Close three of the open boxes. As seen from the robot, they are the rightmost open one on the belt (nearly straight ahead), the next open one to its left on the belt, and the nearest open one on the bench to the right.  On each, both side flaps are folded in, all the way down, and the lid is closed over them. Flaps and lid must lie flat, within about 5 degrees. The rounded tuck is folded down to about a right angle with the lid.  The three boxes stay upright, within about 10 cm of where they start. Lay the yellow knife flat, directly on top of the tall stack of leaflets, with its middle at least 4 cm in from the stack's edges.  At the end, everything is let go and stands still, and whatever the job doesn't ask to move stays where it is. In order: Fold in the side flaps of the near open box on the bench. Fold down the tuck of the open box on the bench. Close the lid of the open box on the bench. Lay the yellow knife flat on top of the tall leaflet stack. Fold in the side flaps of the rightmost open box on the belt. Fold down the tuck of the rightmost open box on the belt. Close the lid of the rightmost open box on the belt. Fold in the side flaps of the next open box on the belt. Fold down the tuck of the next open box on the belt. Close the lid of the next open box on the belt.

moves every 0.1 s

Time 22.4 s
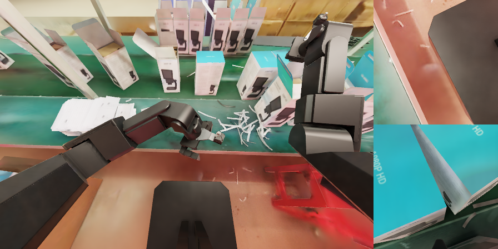C560 R611579375520577561594502466000e598578276 L514613286542588478455500411099e421582279

R507514450
R505524463
R504525476
R504531488e506509478
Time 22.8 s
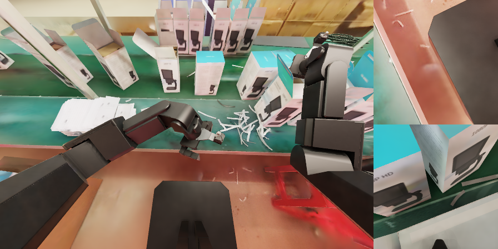C560 R612586361522576561594501466000e600587263 L514613286542588478455500411099e421582279

R503539493e504508481
R504531493497500499500
R503522493495500500500
R503487490499500499500
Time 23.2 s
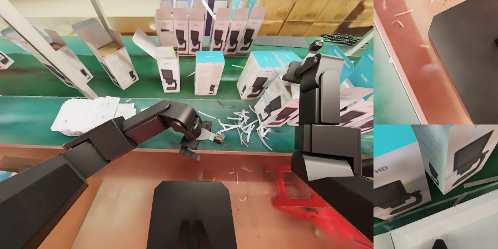C560 R612592361522575563594502465000e601589258 L514613286542588479455500411099e421582279

R503458486502500498500
R503447469512499494500
R501448455521498491500
R493478435520496491500
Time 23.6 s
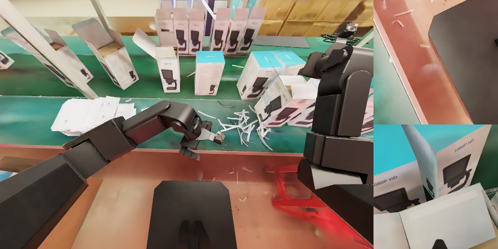C560 R612575349526561575594502467000e604591249 L514613286542588478455500411099e421582279

R485500427517495493500e505522410
R483505437514494494500e500516418
R483503450512494494500
R488501469508497497500
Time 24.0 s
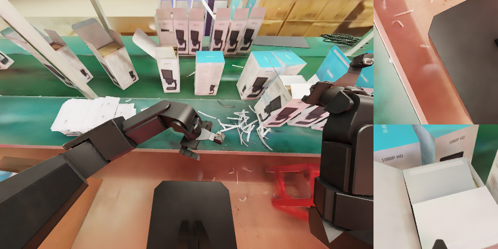C560 R608576329526543586596500472000e603597222 L514613286542588478455500411099e421582279

R488505479503498499500
R492505491
R496503495
R499502497
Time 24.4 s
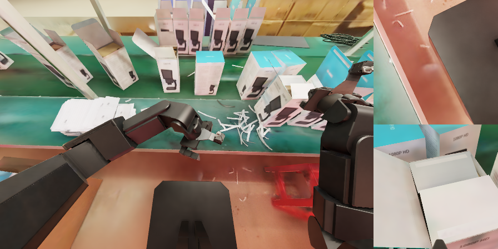C560 R605577325524540588596500473000e601598217 L514613286542588478455500411099e421582279

R498502497
R499502497
R498502497
R499502497
R499501498
hold
